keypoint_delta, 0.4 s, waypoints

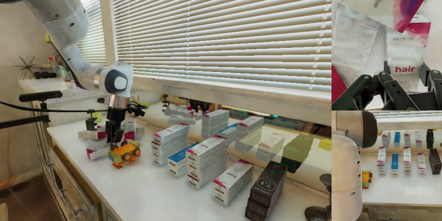R -239 358 705, -21 97 -15, 59 0 -81, 45. Camera 388, -1 28 96, 100 2 0

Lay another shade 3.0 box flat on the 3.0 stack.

R507410483522500474470499534
